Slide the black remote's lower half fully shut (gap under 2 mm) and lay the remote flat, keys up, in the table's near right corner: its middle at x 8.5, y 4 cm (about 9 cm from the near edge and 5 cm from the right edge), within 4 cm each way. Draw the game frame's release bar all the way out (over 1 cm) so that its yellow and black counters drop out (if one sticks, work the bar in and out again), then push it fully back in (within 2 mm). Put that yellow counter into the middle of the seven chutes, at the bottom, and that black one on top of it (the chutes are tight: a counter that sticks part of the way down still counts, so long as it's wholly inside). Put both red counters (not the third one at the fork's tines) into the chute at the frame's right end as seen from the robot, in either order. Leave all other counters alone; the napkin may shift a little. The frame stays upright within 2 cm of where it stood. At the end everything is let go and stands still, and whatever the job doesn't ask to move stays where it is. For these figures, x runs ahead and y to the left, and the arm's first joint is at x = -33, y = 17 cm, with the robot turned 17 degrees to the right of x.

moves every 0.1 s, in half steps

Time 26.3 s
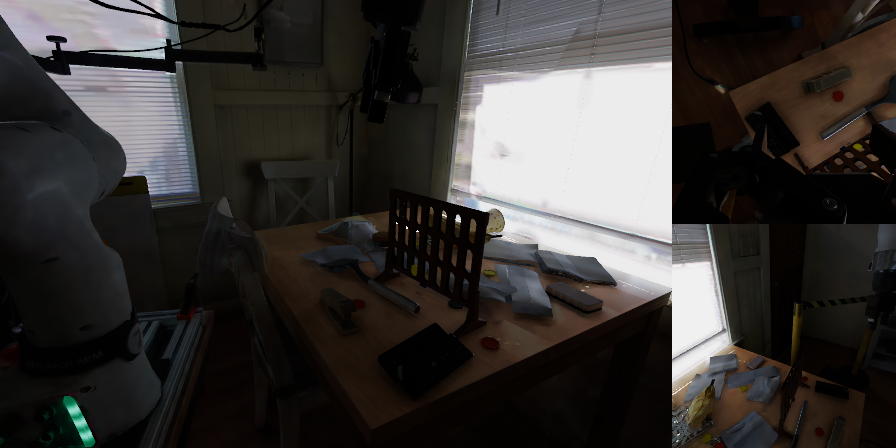C518 R511506375482598510496489599087e407436343

R516546498500492497500
R528590496500482494500
R539632493500474492500
R544654492497470492500
R544658489497470492500
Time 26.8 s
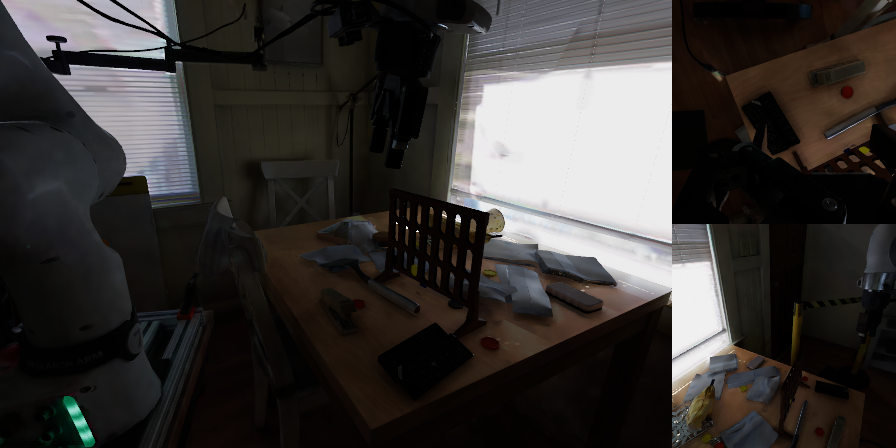C518 R518523375484598509485489598087e413435344

R544654489498468490500
R545650490498468490500
R545648490498468490500
R546648489498468490500
R546648489498468490500
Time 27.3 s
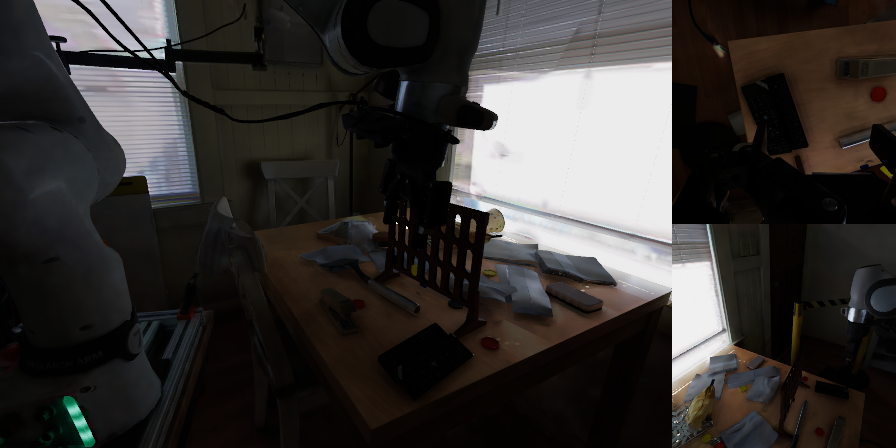C518 R526552374489599506467491594087e427436346

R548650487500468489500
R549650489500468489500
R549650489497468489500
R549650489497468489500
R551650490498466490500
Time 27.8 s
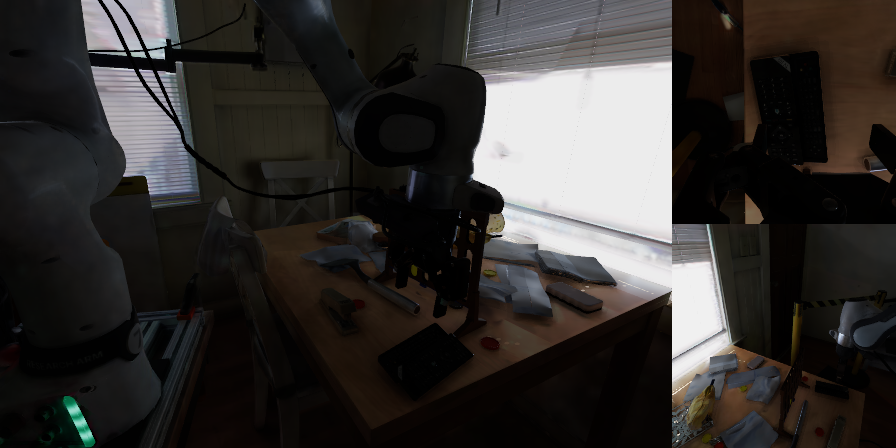C518 R534580372494600504450494586087e447440350

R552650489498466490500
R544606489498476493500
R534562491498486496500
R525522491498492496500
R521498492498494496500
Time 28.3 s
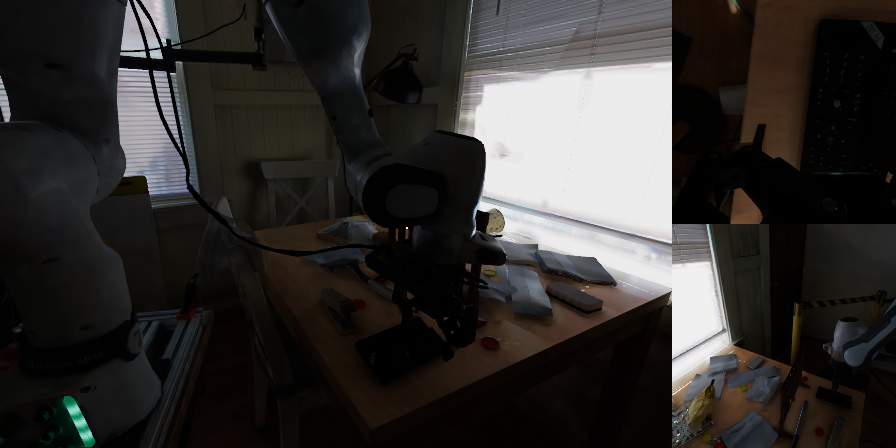C518 R538597372496600503441495580087e462448353

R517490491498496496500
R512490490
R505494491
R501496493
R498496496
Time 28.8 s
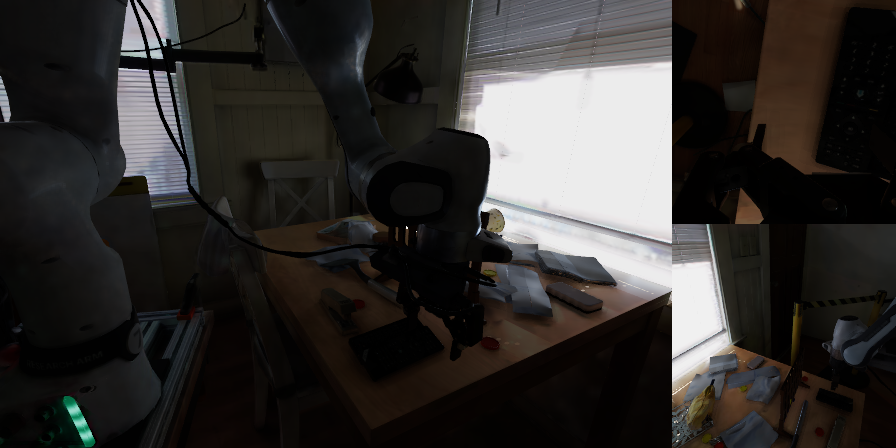C518 R540596371498600503439496579087e462448353

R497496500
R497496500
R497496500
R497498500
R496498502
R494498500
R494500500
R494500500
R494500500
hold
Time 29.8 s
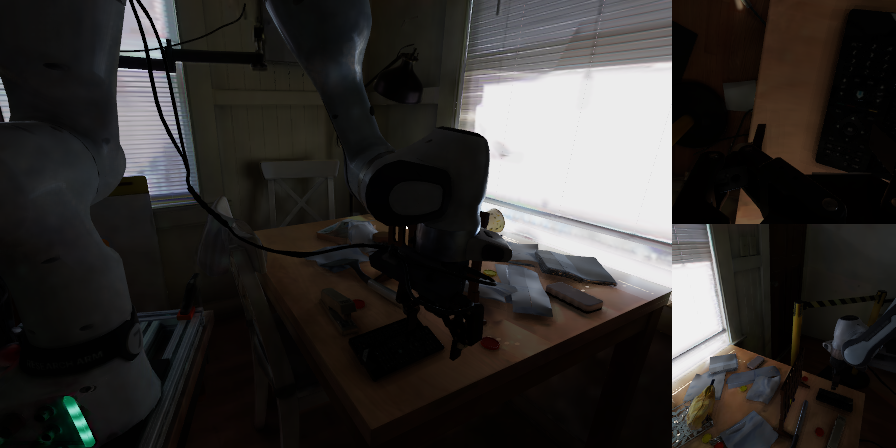C518 R540596371498600503439496579087e462447353

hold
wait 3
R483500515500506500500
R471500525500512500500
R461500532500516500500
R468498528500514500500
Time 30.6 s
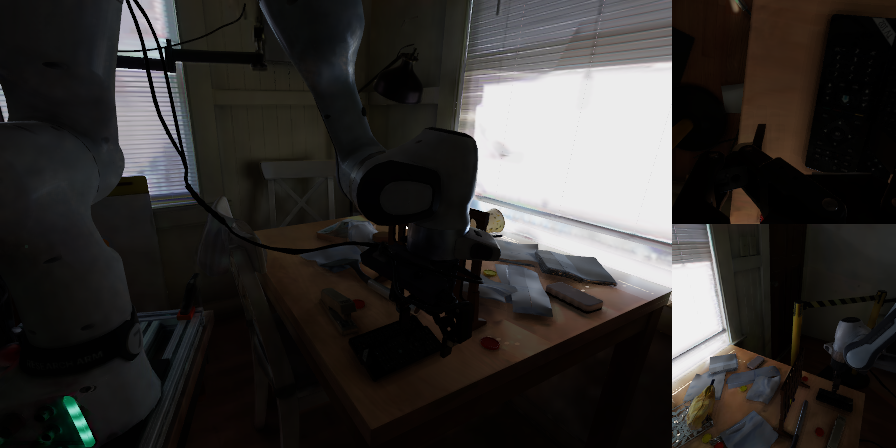C518 R537596373498600503442497581087e460447353

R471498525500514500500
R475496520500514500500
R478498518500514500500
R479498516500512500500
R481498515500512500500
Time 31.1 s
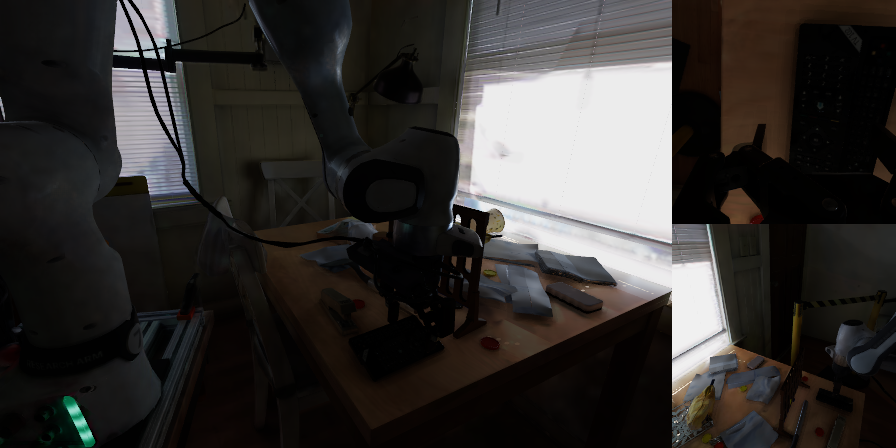C518 R532596377498600503446497584087e458445354

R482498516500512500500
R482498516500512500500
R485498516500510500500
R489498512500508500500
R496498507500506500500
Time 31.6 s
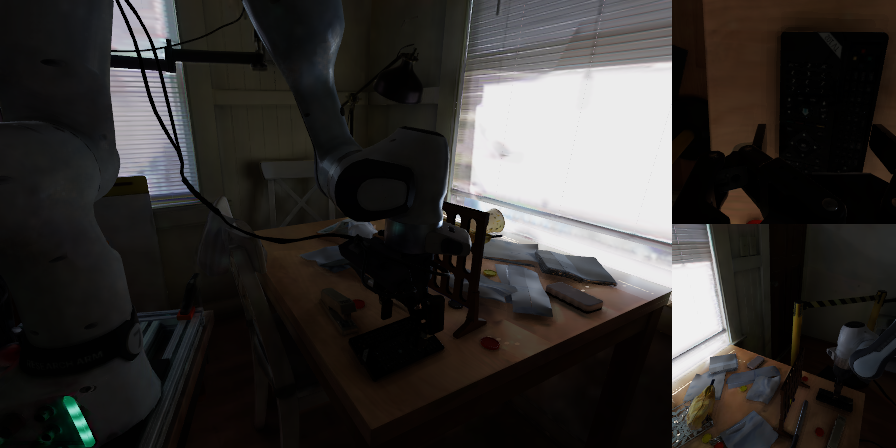C518 R529596378498600503449497586087e456445355

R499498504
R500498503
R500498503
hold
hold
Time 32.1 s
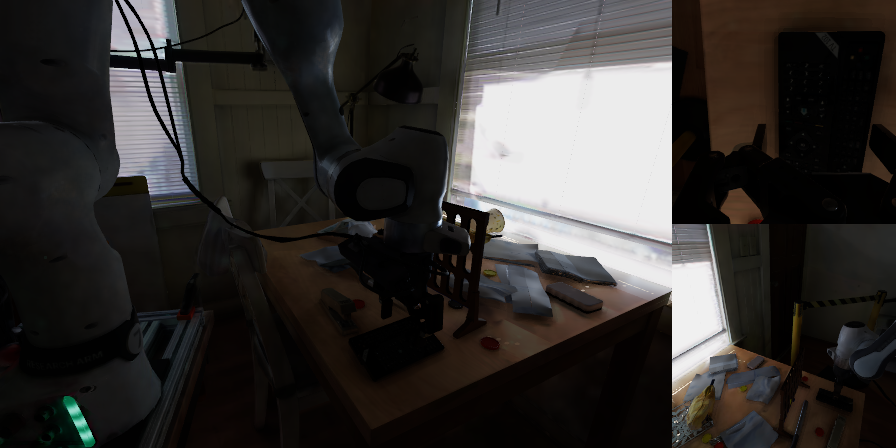C518 R529596379498600503451497587087e456445355

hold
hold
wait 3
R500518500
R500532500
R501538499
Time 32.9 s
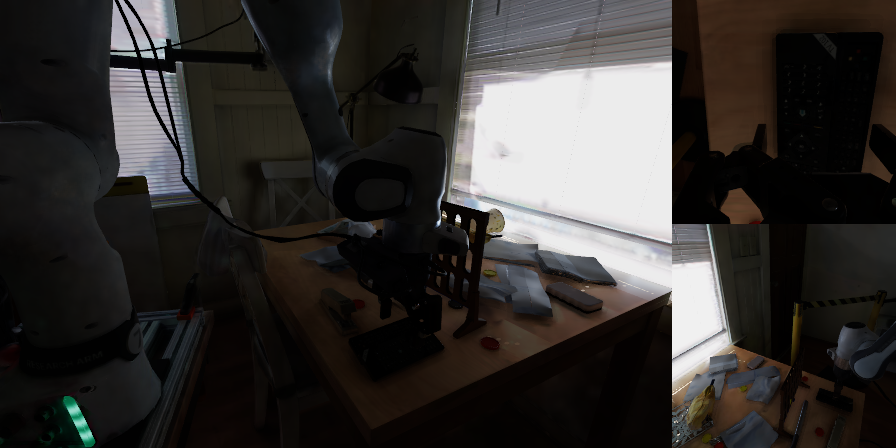C518 R529596379498600503451497587087e456445355

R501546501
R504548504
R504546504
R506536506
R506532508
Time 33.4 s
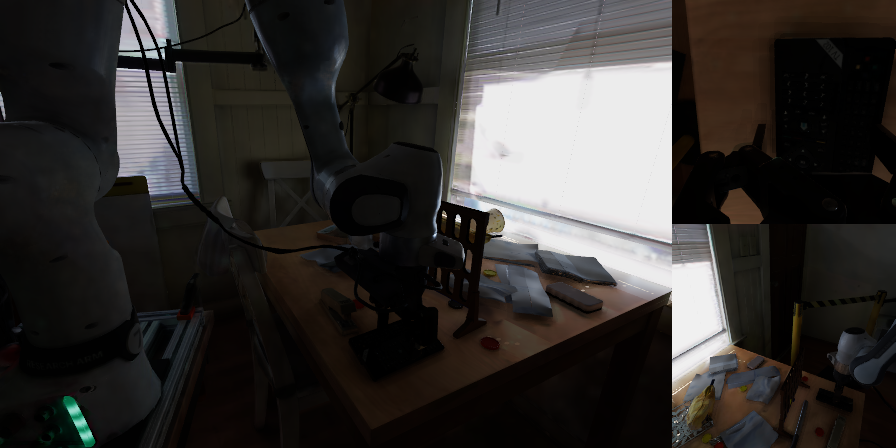C518 R528602379498600502451497587087e460447356

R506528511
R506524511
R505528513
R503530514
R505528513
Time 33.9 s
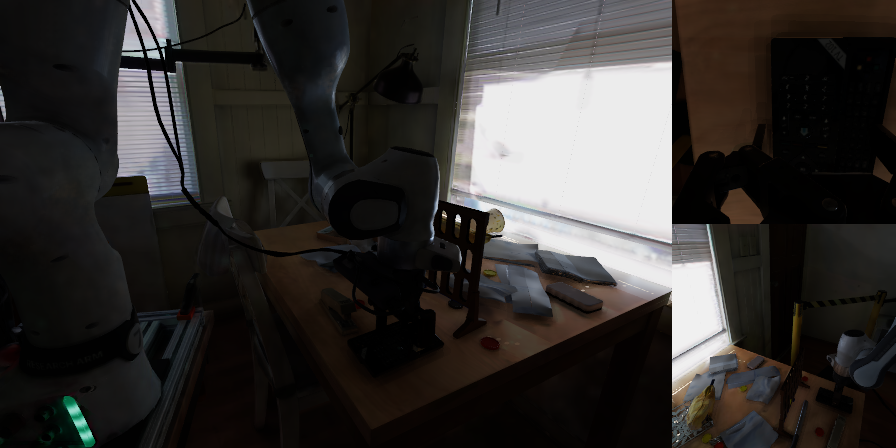C518 R527603380498600502451497587087e461448357

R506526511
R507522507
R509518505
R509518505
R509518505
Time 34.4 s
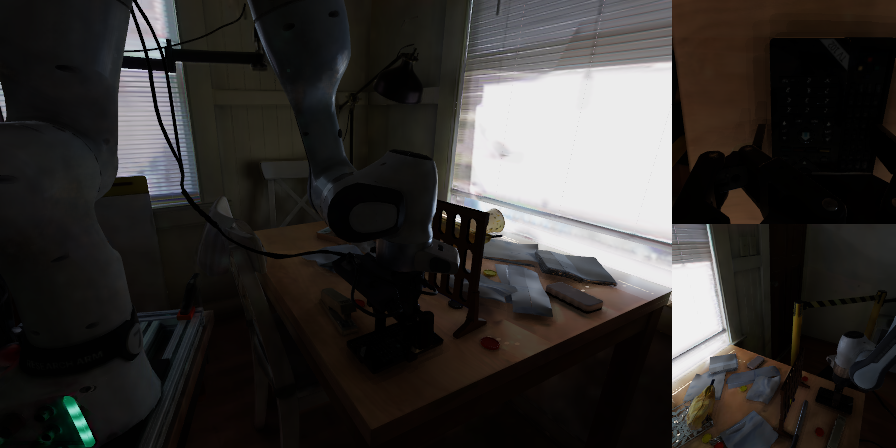C518 R527605380498600502451497587087e462448357

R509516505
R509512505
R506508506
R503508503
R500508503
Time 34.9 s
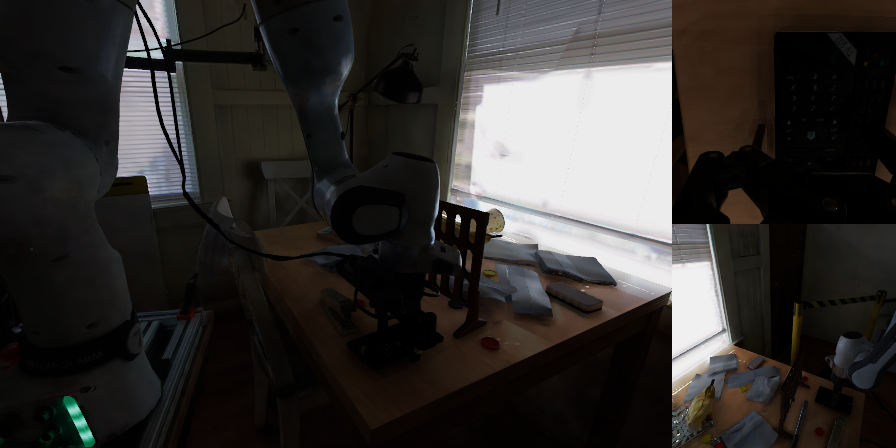C518 R528605381499600503451497587087e463449358

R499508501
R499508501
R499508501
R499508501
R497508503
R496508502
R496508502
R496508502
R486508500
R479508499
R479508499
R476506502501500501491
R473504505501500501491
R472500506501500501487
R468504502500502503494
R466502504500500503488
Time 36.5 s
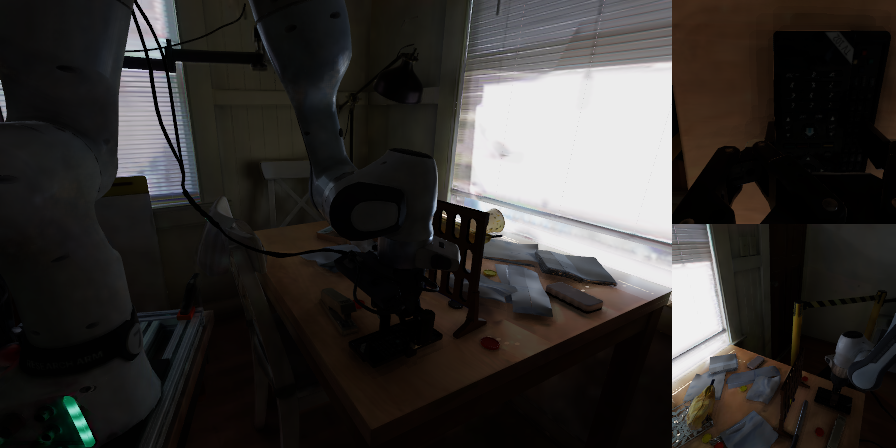C518 R528604383500600503451497587071e462448358

R468504502499500504493
R466502504499500504489
R463504501499500504494
R465504500499500504490
R466506495499500504495
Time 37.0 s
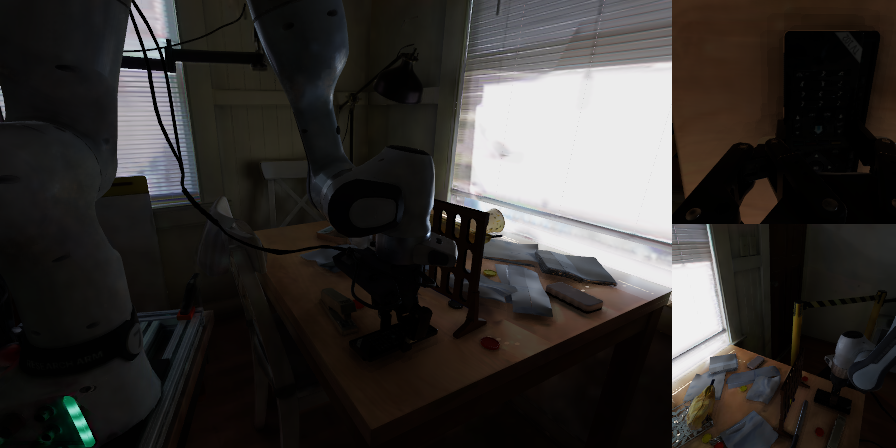C518 R528603384500600504451497587056e461448358

R467506494
R470508491
R470508491
R470508491
R470508491
R470508491
R470508491
R470508491
R470508491
R470508491
R470508491
R470508491
R470508491
R470508491
R470508491
R470508491
R470508491
R470508491
R470508491
R470508491
R470508491
R477492495497500503504
R486476498494500503500
R484480502493500502513
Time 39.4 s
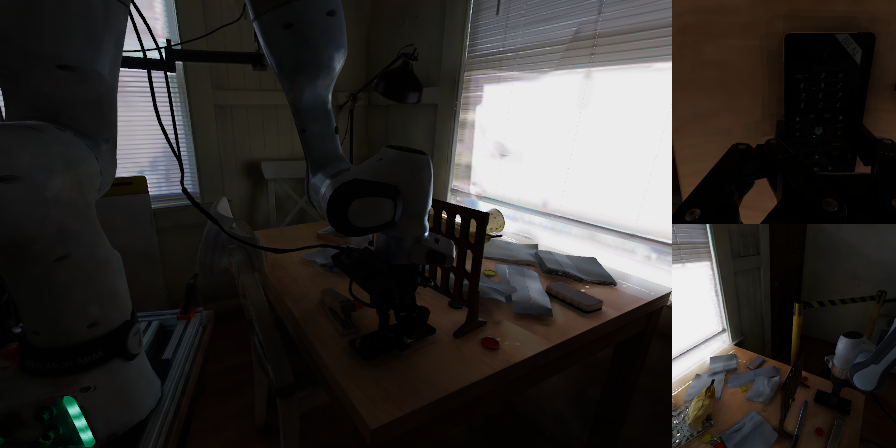C518 R527603385500600503452497587060e461448358

R486480503492498500510
R486488503493498499524
R489492500494498500517
R493494496497498500514
R497498492
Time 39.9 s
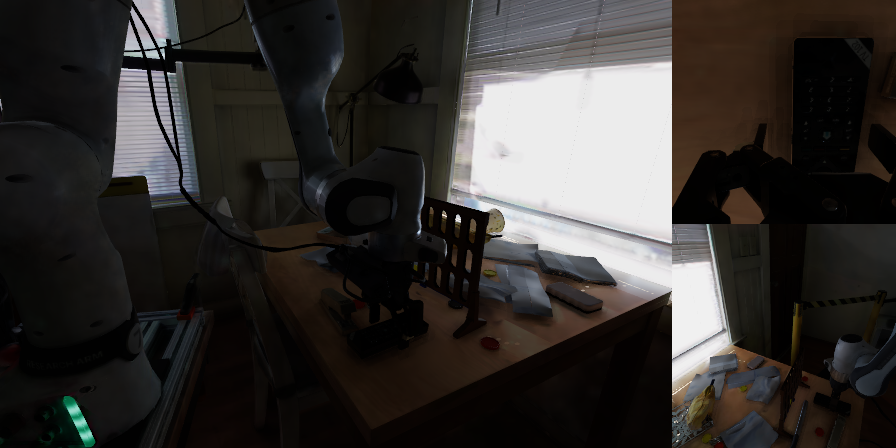C518 R525604387499600501451499587085e460448360

R501500490
R503502491
R507500493
R508496494
R510490493
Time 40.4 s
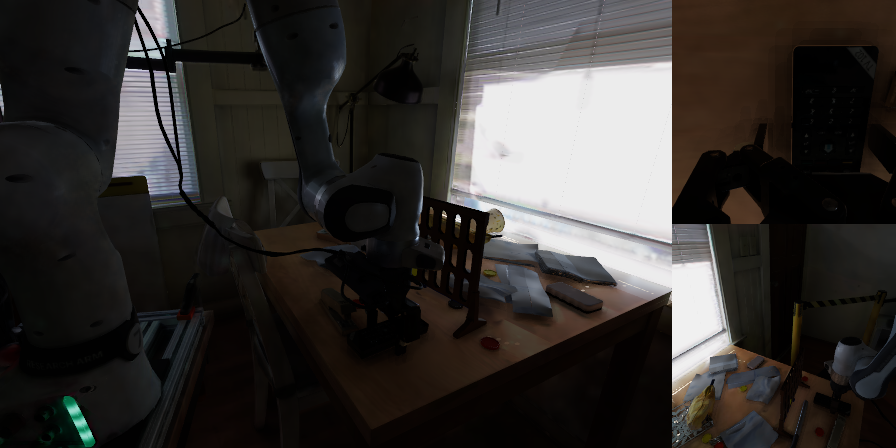C518 R523607387498600501451498587085e462449361

R511486494
R511484494
R510484495
R507486496
R504488498
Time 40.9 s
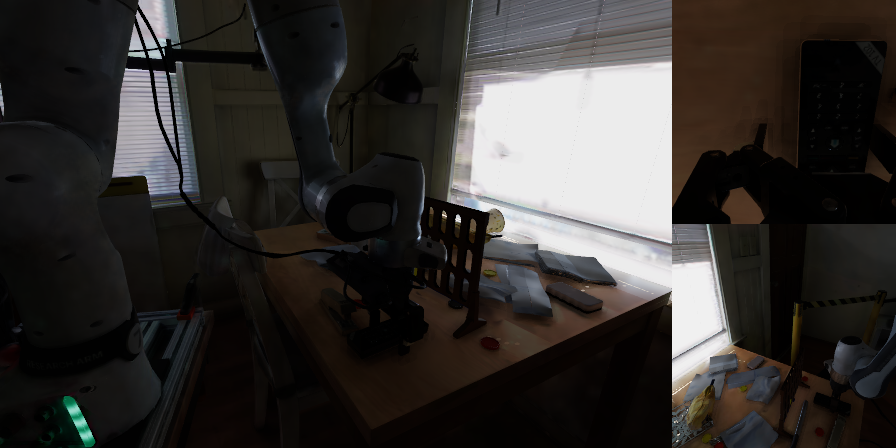C518 R525606386500600501451499587085e462449361

R500490500
R497494500
R496496499
R493500499
R491500497
R491500497
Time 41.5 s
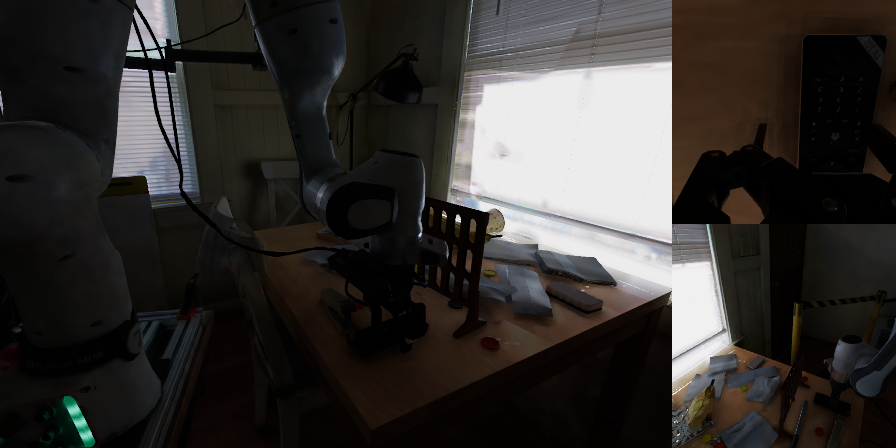C518 R526605386501600501451500587085e461448360

R493500499
R496500499
hold
hold
hold
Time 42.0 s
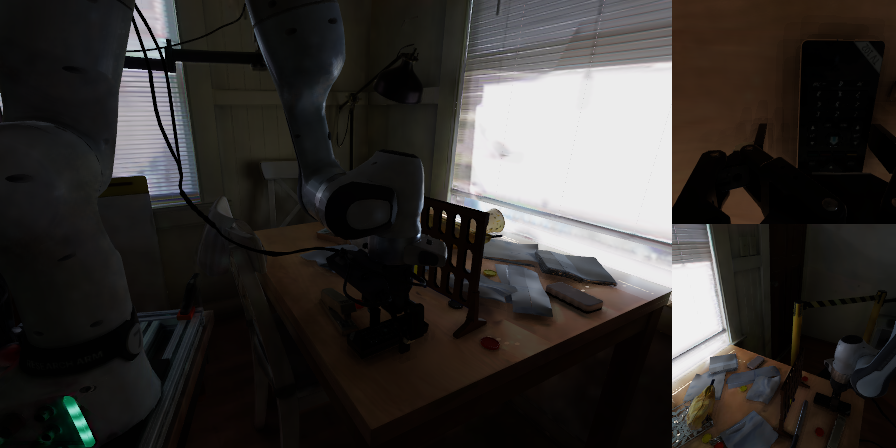C518 R525605386500600501451500587085e461448360

hold
hold
R500500500499500501460
R500500500500500500460
R501500501500500500463
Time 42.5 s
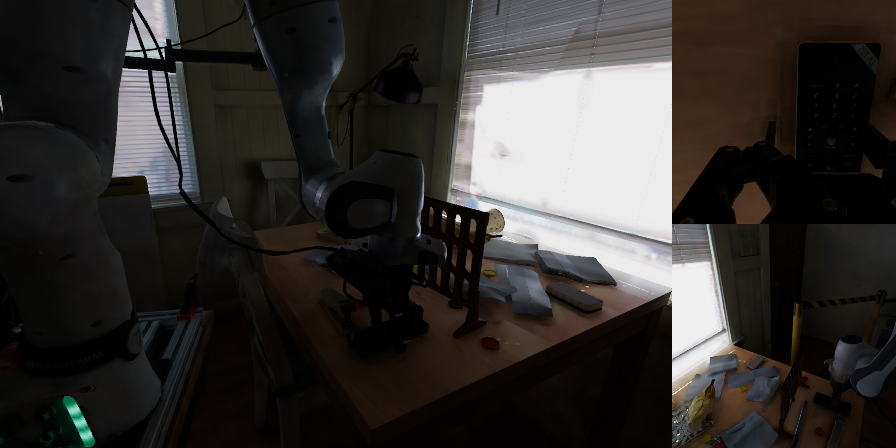C518 R525605386500600500451500587066e461448360

R503500500500500500473
R503500500500502500483
R501500499500502500490
R501500499500500500490
R501500501500500500490
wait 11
R502478472
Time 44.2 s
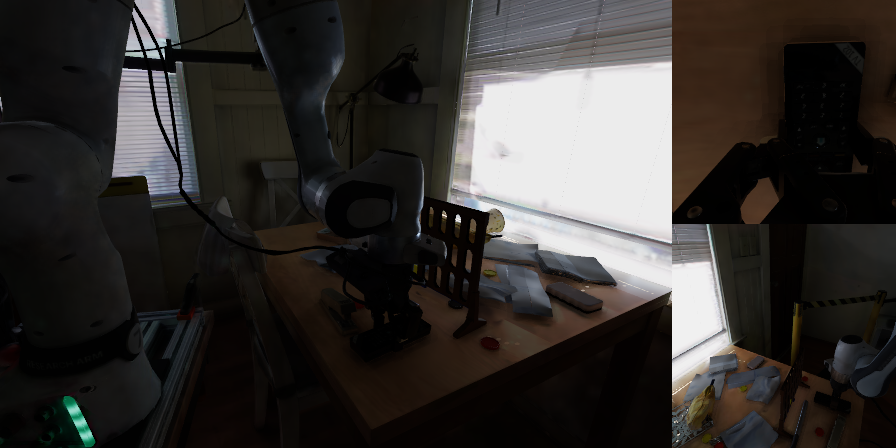C518 R525605386500600500451500587055e460448360

R503456445
R503458418
R499464402
R492478404
R485494417
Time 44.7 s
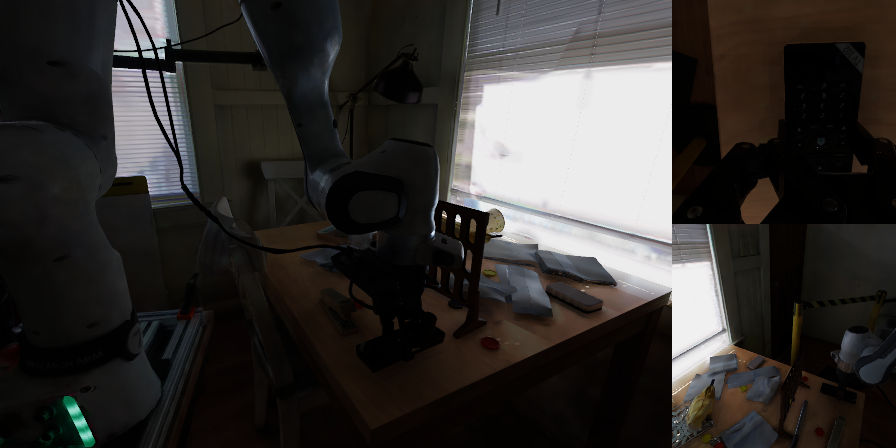C518 R527600373500600499453500588055e457445355

R485502434
R487506449
R492506459
R495504470
R497508477504496496490
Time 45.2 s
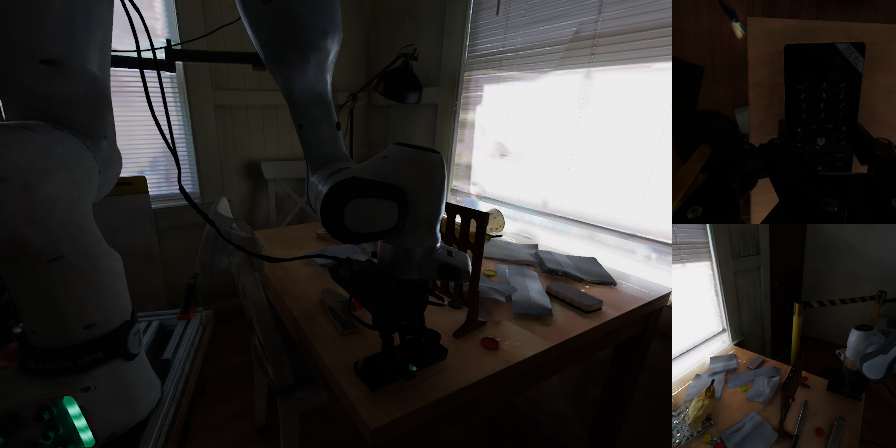C518 R525601364498600499452500588055e457445352

R498512484503498494490
R500518486503498494490
R500522486503496494490
R502526486504496496490
R502524486504496496490
